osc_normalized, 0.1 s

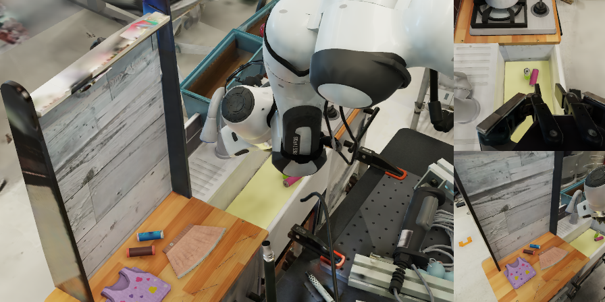R 551 -133 71, 5 -61 -79, -100 -10 1, 29. Camera -5 795 1050, 45 -58 -68, -79 -62 0

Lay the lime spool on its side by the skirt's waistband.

[0.020, -0.040, -0.061, -0.003, -0.002, 0.009, -0.20]
